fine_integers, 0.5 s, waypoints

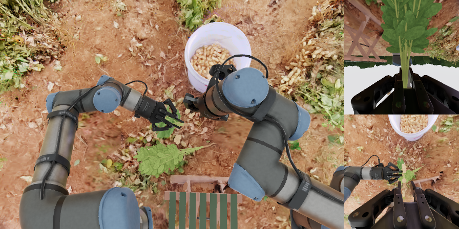R 387 69 509, 0 21 -98, -40 -90 -19, 26. L 369 116 324, -44 -86 -26, 89 -46 0, 19. Camera 270 158 1304, 14 -2 -99, -3 -100 1
38683,6915,50906,-28739,5977,677,2639,36926,11619,32395,17815,10885,-13672,1874

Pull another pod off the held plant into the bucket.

38470,8322,46192,-28883,5720,638,2612,36927,11627,32396,17812,10895,-13664,26
